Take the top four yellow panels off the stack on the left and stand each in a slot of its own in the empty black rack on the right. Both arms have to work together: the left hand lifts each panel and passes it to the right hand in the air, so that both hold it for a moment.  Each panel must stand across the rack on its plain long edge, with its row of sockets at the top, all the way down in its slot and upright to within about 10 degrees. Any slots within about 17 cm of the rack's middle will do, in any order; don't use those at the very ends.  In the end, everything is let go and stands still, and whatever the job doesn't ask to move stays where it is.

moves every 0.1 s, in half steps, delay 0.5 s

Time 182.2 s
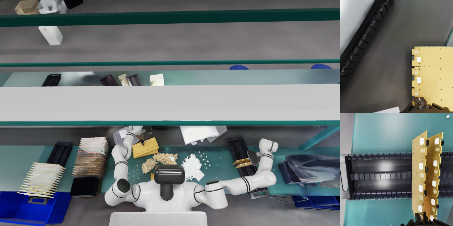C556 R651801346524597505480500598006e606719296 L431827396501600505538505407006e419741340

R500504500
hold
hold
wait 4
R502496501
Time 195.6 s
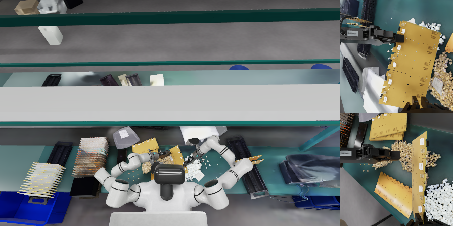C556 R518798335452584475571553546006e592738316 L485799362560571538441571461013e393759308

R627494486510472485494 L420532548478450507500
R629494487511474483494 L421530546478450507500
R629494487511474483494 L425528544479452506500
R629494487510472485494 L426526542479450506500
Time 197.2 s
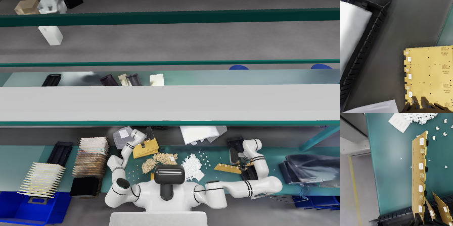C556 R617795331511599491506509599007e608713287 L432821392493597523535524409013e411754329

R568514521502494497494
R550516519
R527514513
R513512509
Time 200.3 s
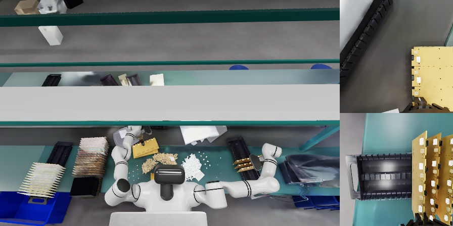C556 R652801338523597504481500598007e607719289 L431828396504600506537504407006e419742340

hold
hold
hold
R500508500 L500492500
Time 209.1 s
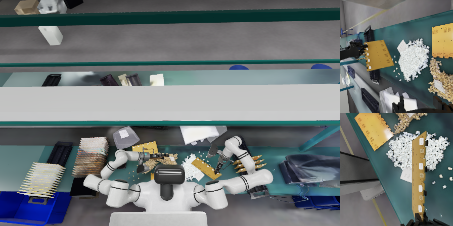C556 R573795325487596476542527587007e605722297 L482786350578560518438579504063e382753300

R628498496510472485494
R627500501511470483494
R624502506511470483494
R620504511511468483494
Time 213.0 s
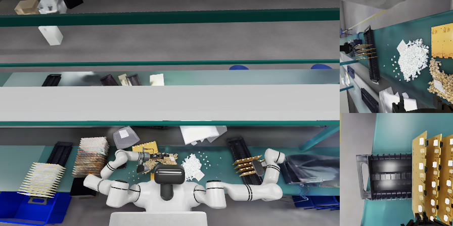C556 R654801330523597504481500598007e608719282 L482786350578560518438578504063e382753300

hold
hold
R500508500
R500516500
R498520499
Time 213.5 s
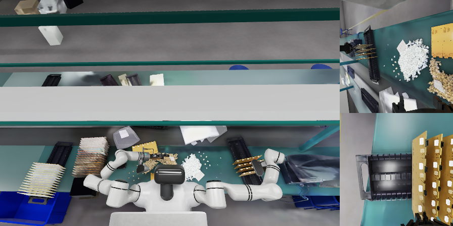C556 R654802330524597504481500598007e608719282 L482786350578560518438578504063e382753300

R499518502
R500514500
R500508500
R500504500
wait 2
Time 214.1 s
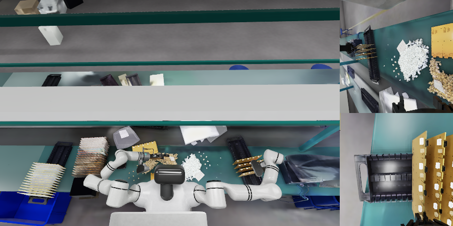C556 R654805330524597504481500598007e607721282 L482786350578560518438578504063e382753300

hold
R498500499500500500516
R498500499500500500516
R500500500500500500513
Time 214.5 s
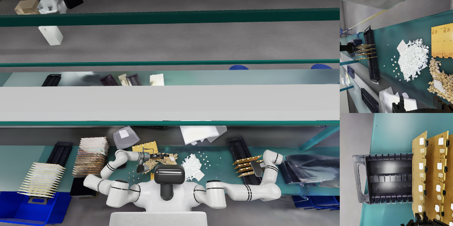C556 R654806330524597504481500598007e607721282 L482786350578560518438578504063e382753300

hold
hold
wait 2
R500492500
R500484500
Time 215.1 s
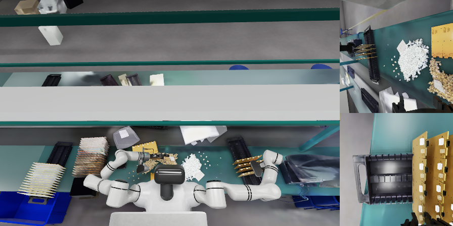C556 R654806330524597504481500598021e607721282 L482786350578560518438578504063e382753300

R500464500
R499452497
R492438497
R484434494
R484442494500500500540
R486456493498500499540
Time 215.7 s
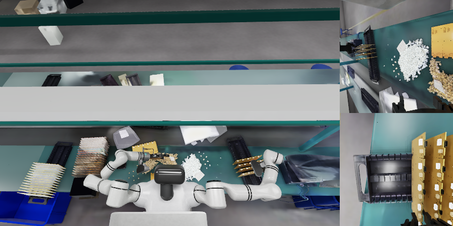C556 R653803331523597504481500598021e608719282 L482786350578560518438578504063e382753300

R487472494498500499532
R491480496500500500513
R495490497
R499496497
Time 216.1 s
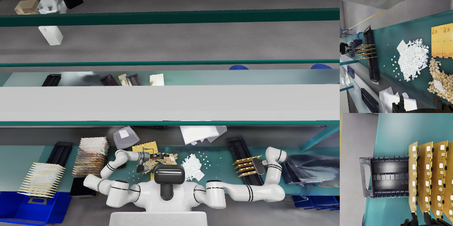C556 R651791330523597505481500598032e608713280 L482786350578560518438578504063e382753300

hold
hold
hold
hold
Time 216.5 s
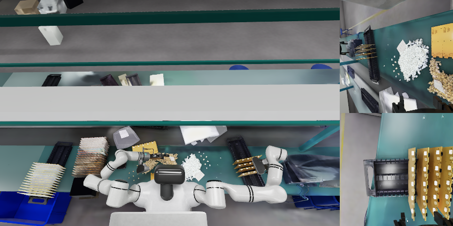C556 R649787330524597505481500598063e608710278 L482786350578560518438578504063e382753300

hold
hold
hold
hold
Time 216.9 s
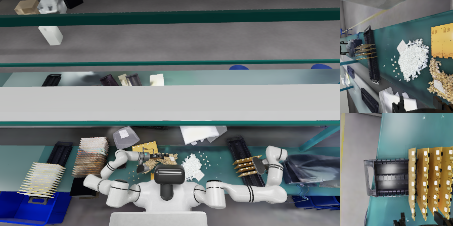C556 R649787329524597504481500598063e608710278 L482786350578560518438578504063e382753300

hold
hold
hold
hold
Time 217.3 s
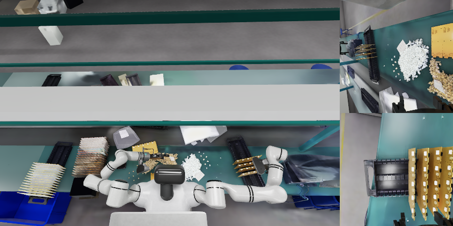C556 R649787329524597504481500598063e608710278 L482786350578560518438578504063e382753300

hold
hold
hold
hold
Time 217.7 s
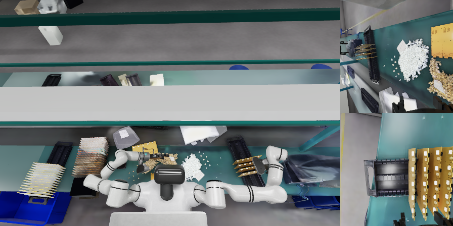C556 R649787329524597504481500598063e608710278 L482786350578560518438578504063e382753300

done
